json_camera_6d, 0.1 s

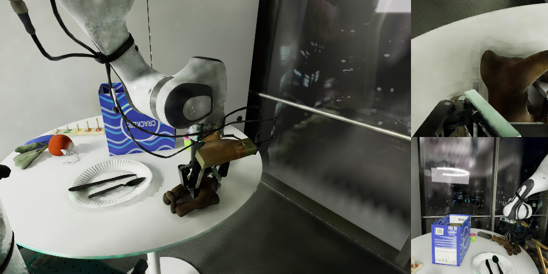R -4 148 621, -3 90 44, -88 18 -44, 62. Camera 435, 4 -90 -44
{"arm": {"position": [-0.004, 0.148, 0.621], "rotation": [0.471, 0.400, -0.786, -0.881, 0.181, -0.436], "gripper": 0.062}}

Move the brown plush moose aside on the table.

{"arm": {"position": [-0.004, 0.148, 0.622], "rotation": [0.471, 0.400, -0.786, -0.882, 0.181, -0.436], "gripper": 0.062}}
